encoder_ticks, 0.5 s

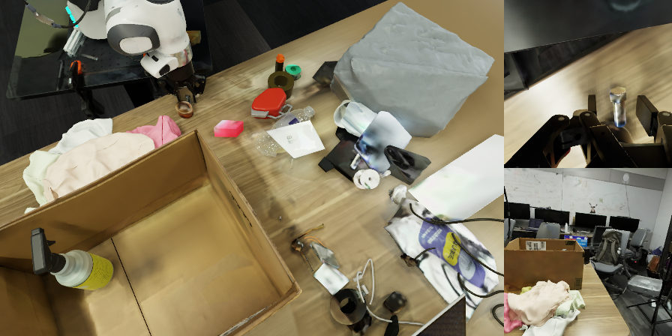R joints 35 30 -7 -151 -66 182 103, 268 232 11, 1 0 -100, 15 99 0, 40. Camera 931 320 797, -45 8 -89, 17 99 0
2443,2388,1971,333,1299,4118,3220,40

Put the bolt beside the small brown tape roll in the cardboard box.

2453,2389,1961,334,1289,4123,3230,0
